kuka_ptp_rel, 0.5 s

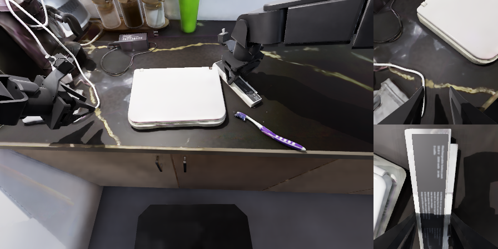R joints -87 26 111 -82 -101 -25 65, 616 -130 18, 1 0 -100, 50 -87 0, 43. L joints 74 -79 -99 123 66 5 -33, 473 281 74, 52 -35 -78, -69 -71 -13, 36. Torso joints 60. Base. Camera 218 26 407, 50 0 -86, -1 -100 -1

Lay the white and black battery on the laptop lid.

R: PTP_REL {A1 -3.57, A2 0.07, A3 -0.41, A4 -2.02, A5 -0.89, A6 0.48, A7 3.63}
R: GRIP(0.0)
L: GRIP(36.3)
SET_base({forward 0.0, left 0.0, turn_left -0.09})
